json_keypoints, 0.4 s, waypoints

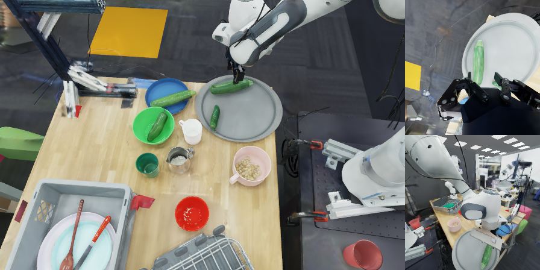R 455 -358 103, 0 0 -100, -38 92 0, 70. Camera 480 323 909, 6 -45 -89, -99 -14 0
{"arm": {"points": [454.7, -357.9, 222.8, 472.3, -399.4, 102.8, 437.9, -316.3, 102.8]}}

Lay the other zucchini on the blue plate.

{"arm": {"points": [457.6, -361.8, 138.4, 474.7, -402.3, 18.1, 439.7, -319.8, 18.7]}}
